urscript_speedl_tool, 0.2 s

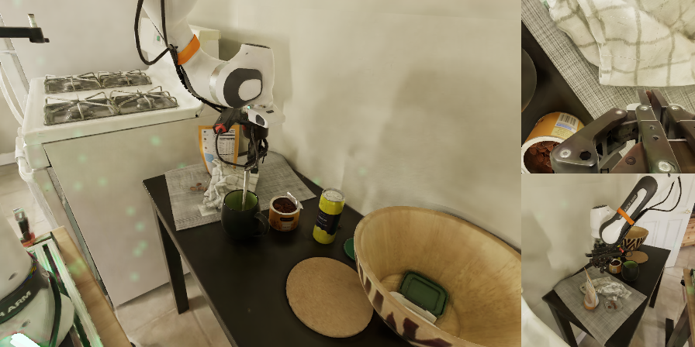R 2 422 694, 1 100 3, 13 -3 99, 10. Camera 519, 3 53 85, 100 -5 0

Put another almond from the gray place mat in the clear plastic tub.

speedl(in_tool([0.116, -0.038, -0.038, -0.06, -0.04, -0.35]), a=5)
rq_move(254)
